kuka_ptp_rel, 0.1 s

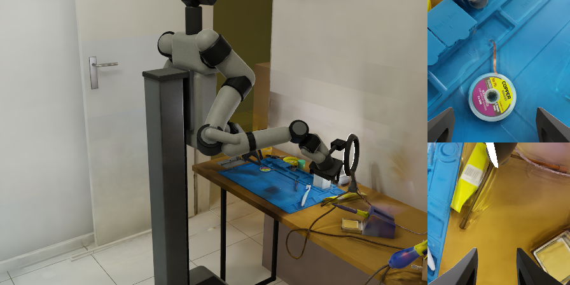R joints 50 25 56 -137 8 50 -53, 291 -452 145, 60 4 -80, 7 -100 0, 30. L joints 22 32 -30 -121 -10 38 -20, 382 6 47, 43 -52 -74, -77 -64 1, 64. Torso joints 720. Base. Camera -985 -1381 837, 59 73 -34, 78 -62 0

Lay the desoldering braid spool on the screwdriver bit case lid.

R: GRIP(30.2)
L: PTP_REL {A1 0.00, A2 -0.01, A3 0.00, A4 0.12, A5 0.00, A6 0.10, A7 0.06}
L: GRIP(65.1)
